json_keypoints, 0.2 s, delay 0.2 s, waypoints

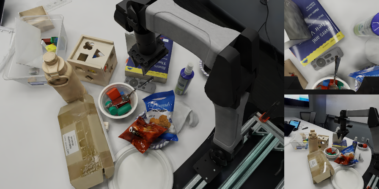R 387 36 168, 3 -19 -98, -100 0 -3, 40. Camera 102 268 701, 34 -29 -89, -64 -77 0
{"arm": {"points": [382.9, 59.1, 285.7, 416.6, 35.9, 168.9, 356.4, 36.0, 167.1]}}

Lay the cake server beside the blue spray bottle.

{"arm": {"points": [387.7, 55.8, 258.9, 408.5, 34.0, 138.9, 348.5, 38.1, 142.8]}}
